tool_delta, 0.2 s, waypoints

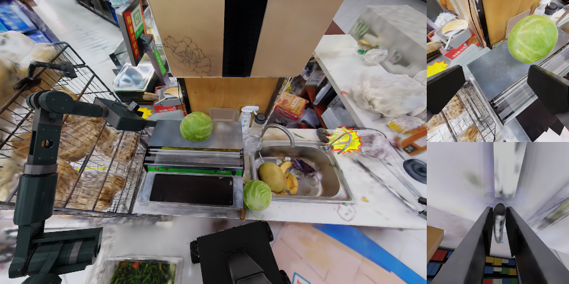R 988 778 44, 16 94 -30, 86 1 51, 15. L -289 445 379, 38 79 49, 79 0 -61, 79. Base. Camera 806, -2 86 51, 100 3 0

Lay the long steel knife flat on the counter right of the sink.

R502500505500500501521 L500500500500500500501 B500500500
